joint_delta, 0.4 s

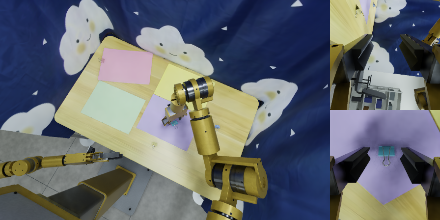R joints -19 74 42 -53 51 108 -10, 494 -219 55, -2 -2 -100, 78 -63 0, 49. L joints -47 -97 140 -117 -45 6 -17, 226 -58 96, 51 -86 1, 13 8 99, 42. Camera 333 -240 893, 22 10 -97, 43 -90 1

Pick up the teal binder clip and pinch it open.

R474502491516490466476499 L500500500500500500500501
